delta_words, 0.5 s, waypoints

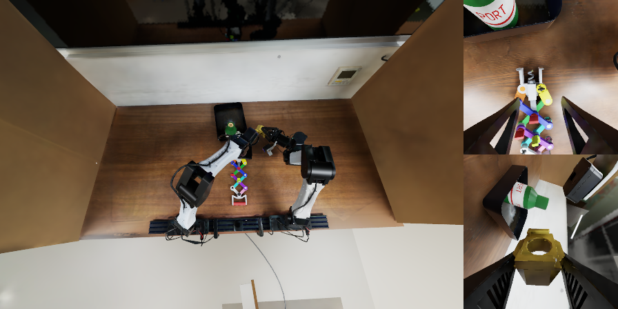R 164 776 442, -84 0 55, -15 -96 -23, 61. L 46 829 326, 8 97 22, 100 -8 -5, 62. Camera 910, -1 93 37, 100 1 0

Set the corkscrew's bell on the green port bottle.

R left 12 up 3 near 5 tipaway 5 ccw 7 tipright 2 close 41 L left 14 down 15 away 13 tipaway 2 ccw 2 tipleft 4 close 1
